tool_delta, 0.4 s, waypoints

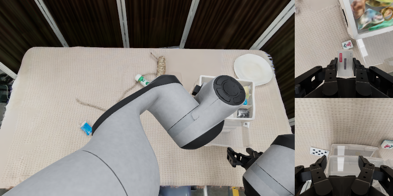R 362 702 65, -1 84 55, -100 0 -1, 63. L 161 649 152, -2 100 2, 90 3 -44, 28. Camera 853, 2 93 37, 100 -2 0

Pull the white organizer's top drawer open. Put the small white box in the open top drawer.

R505501497501500500460 L511567488497498476472
